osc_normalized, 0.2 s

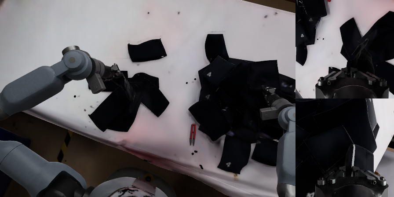R 740 -384 188, 70 19 -68, 52 51 68, 16. L 489 263 328, 42 -24 -87, -58 67 -47, 9. Camera 131 -2 1228, 31 12 -94, 37 -93 0

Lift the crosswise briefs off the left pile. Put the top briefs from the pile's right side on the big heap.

[-0.014, -0.001, 0.007, -0.002, 0.003, 0.004, -0.10, 0.000, 0.000, 0.000, 0.000, 0.000, 0.000, 1.00]
